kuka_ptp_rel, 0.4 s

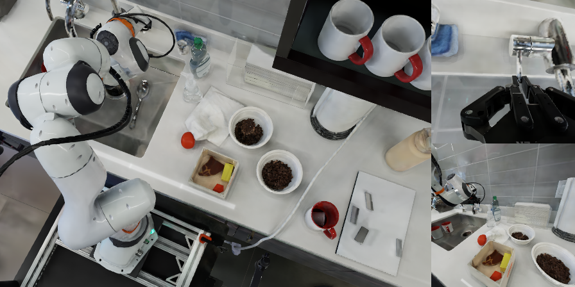R joints 53 36 -32 -122 -14 202 36, 668 293 139, 70 19 -68, -22 97 5, 10. Camera -8 -307 1401, 27 12 -96, 41 -91 0

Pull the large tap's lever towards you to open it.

PTP_REL {A1 -0.11, A2 0.00, A3 0.21, A4 0.03, A5 0.36, A6 -0.03, A7 -0.36}
GRIP(0.1)
